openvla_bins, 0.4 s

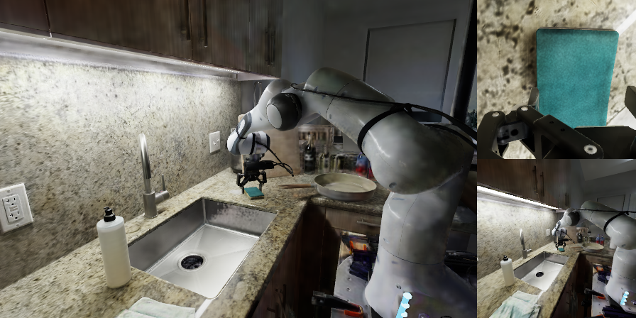R 66 167 1212, 1 97 24, -96 8 -27, 87. Camera 476, -2 -97 -25

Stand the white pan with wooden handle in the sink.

137 79 113 128 127 126 254
